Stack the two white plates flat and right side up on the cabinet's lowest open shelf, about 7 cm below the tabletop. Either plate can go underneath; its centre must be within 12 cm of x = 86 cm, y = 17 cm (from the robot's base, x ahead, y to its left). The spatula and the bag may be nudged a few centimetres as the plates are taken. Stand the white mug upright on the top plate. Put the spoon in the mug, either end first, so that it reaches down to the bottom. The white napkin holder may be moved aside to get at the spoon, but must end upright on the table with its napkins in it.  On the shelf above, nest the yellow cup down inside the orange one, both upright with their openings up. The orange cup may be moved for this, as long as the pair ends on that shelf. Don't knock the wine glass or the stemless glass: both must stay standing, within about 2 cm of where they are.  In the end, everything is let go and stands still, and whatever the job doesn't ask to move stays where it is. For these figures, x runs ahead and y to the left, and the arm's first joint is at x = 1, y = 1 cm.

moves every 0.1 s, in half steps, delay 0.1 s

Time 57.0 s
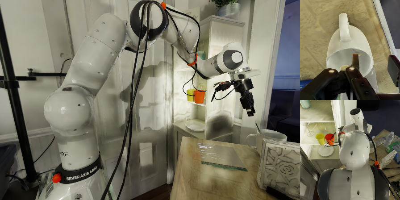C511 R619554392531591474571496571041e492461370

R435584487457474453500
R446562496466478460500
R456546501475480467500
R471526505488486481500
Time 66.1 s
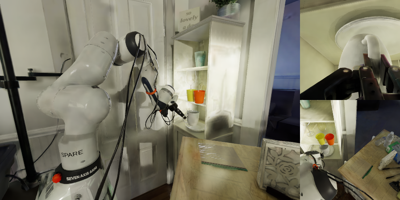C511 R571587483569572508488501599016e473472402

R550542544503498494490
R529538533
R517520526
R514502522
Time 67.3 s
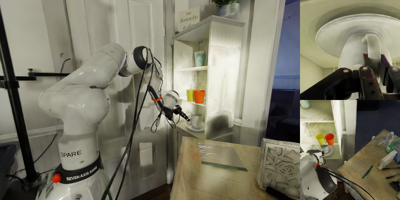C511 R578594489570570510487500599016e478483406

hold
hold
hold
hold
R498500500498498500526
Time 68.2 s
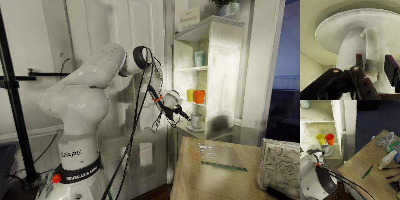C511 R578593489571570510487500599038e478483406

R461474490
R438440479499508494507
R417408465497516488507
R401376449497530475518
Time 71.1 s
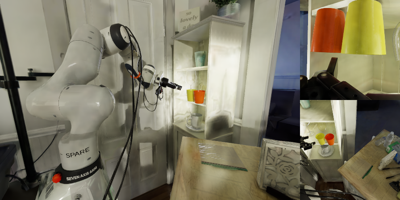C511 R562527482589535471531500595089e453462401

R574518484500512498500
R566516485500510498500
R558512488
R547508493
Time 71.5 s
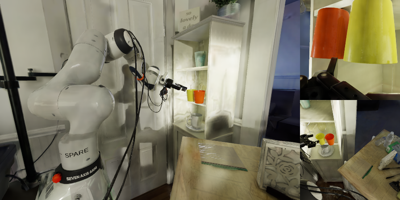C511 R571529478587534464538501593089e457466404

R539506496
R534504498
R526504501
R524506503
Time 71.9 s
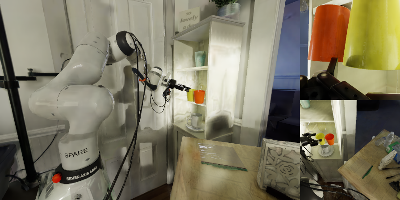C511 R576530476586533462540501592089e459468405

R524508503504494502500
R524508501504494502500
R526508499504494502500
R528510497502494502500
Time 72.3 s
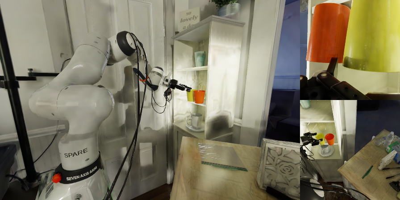C511 R578530475586533462540501592089e460468405

R522508500502494502500
R518508504502494502500
R511506505502494502500
R509506507504494500500
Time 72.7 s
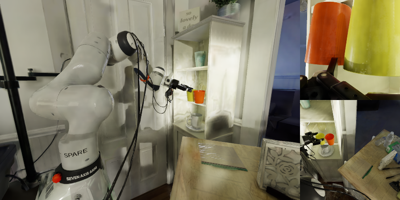C511 R580530474586533462540501592089e461468405

R509506507504494500500
R509506507504494500500
R510504505
R506504501
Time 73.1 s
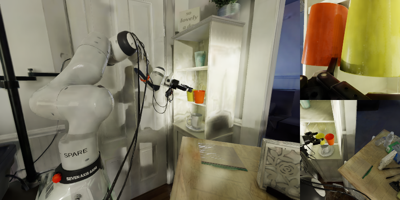C511 R581531475587534463539501592089e461468405

R504502498
hold
hold
hold
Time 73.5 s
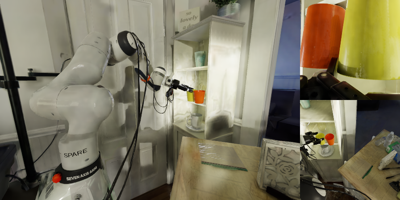C511 R582531475587535464538500593089e461468405

hold
hold
hold
hold
R496498500
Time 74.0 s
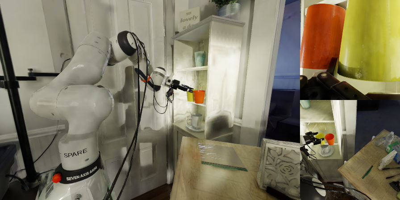C511 R582531475587534464538500593089e461468405

R496498500
R496498500500500500460
R496498500500500502460
R496498500500500502460
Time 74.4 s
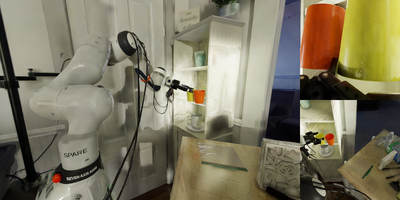C511 R582531475587534464538500593082e461468405

R496498500500500502460
R496500500500500502460
R496500500500500502460
R498472498
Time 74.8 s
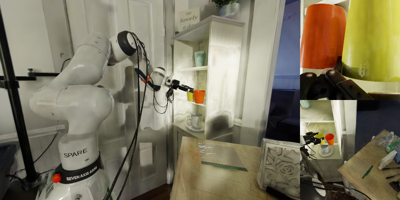C511 R582531475587534465538500593076e461468404

R500446498500498502490
R502404500498496502490
R504372498498494502490
R510366479496490502490
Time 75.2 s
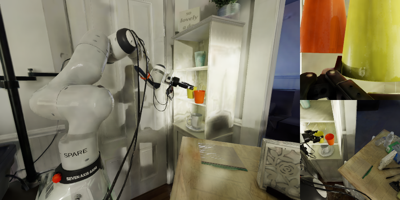C511 R582521476588535467536498593076e460464401

R519372460496488500490
R526418432496484500490
R529462415496482502490
R526494414494482503490
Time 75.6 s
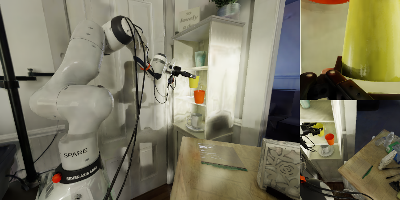C511 R584505471590534471531498595076e459457394

R521516416496484504490
R519524422498484502490
R512532445500490502490
R506536466502494500490
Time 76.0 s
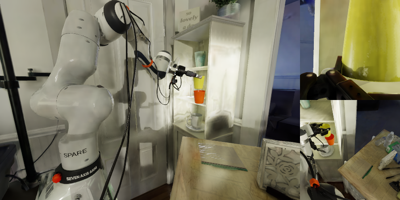C511 R588508459591534479522501597076e459449384

R504544486
R504550498
R508554501
R512550503
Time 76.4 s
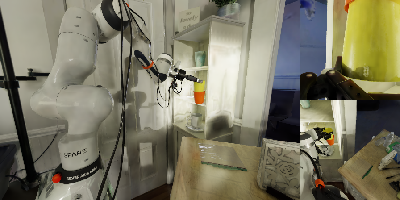C511 R587516456591536480521500598076e459448382

R515544508
R517532510
R525522513
R529516515
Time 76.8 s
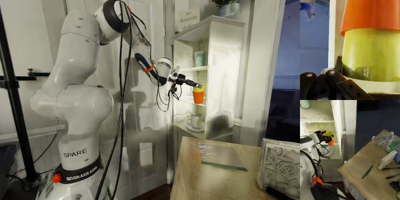C511 R586522456591536480521501598076e459449384

R530514515
R534510516
R538508516
R540506519
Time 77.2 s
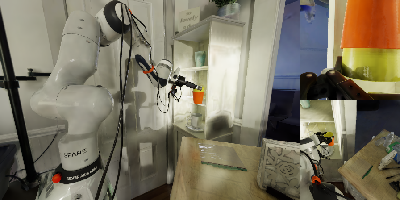C511 R586525456591537480521501598076e460451385

R542504521
R538502520
R536498518
R532498518
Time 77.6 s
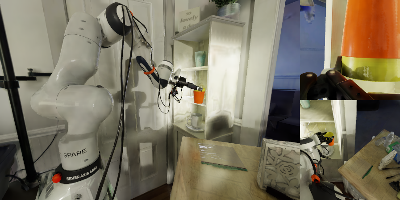C511 R588526457591536480521501598076e460452386

R530498515
R530498515
R529498515
R527498513
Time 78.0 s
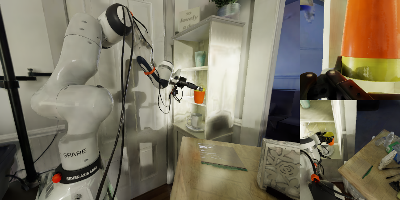C511 R589526457591536480521501598076e461452387

R519498512
R511498509
R503498506
R498498502
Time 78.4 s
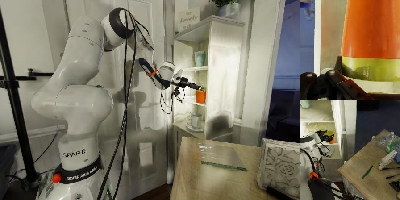C511 R592526459592534480521500598076e462454390

R494498499
R494498497
R494498497
R494498495
R494498495
R494498495
R494498495
R494498495
R497498494
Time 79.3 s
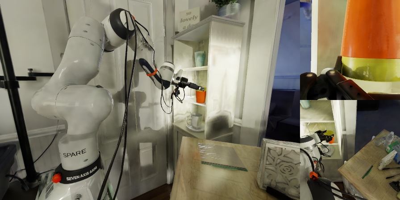C511 R592526459592534480521500598076e462455390

R497498494
R497498494
R497498494
R498498496
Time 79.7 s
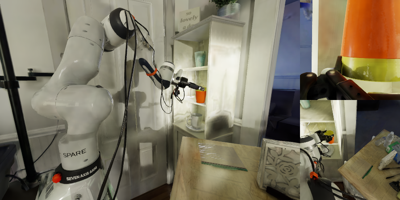C511 R592526459592534480521500598076e462454390

hold
hold
hold
hold
R500500500498500500514
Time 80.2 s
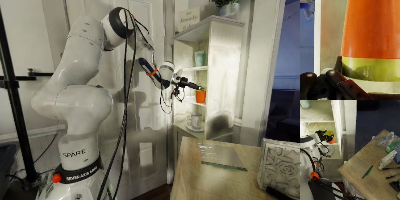C511 R592526458592534480521500598076e462454389

R500500500498500500513
R500500500498500500513
R500500500498500500508
R492492503
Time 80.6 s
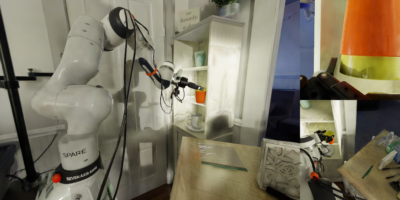C511 R592526458592534480521500598089e462454389

R481482504
R463472508
R449462508
R418460511
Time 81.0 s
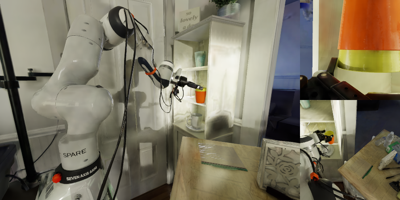C511 R590524460592534481521499598089e461453388

R394462514
R378464515
R372468512
R389476504
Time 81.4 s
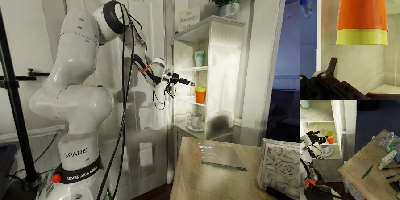C511 R574517465593533482520499598089e456449384

R410482498500504504500
R445492490500504504500
R473500487500504504500
R490504485500506504500
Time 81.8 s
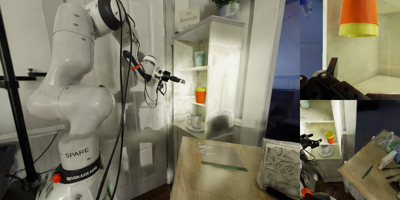C511 R563514467593533482519499598089e452446380

R496506485500506504500
R497506490500506504500
R497506490
R497504494
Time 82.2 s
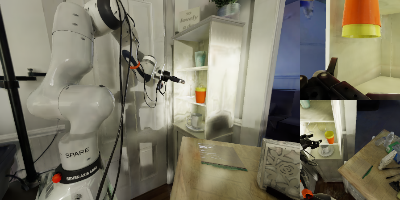C511 R562514465592534481521499598089e452445379

R498500496
hold
hold
hold
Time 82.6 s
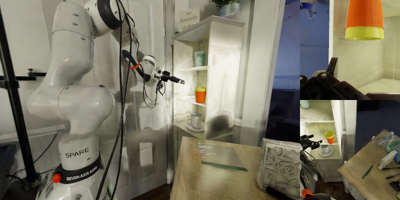C511 R562515465591535480522500598089e452445379

hold
hold
hold
hold
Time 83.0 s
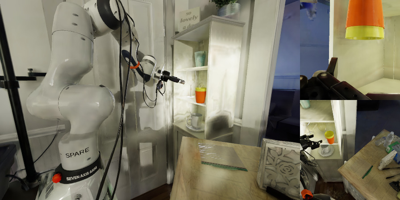C511 R562514465592535480522500598089e451445379

hold
hold
hold
hold
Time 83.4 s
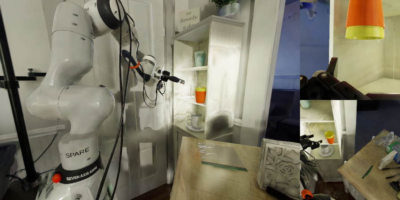C511 R562514465592535480522500598089e451445379

hold
hold
hold
hold
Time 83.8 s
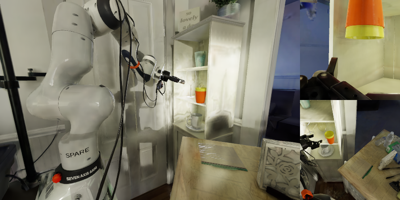C511 R562514465592535480522500598089e451445379

hold
hold
hold
hold
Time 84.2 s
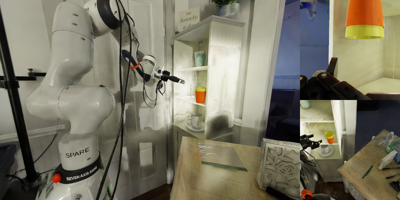C511 R562514465592535480522500598089e451445379

done
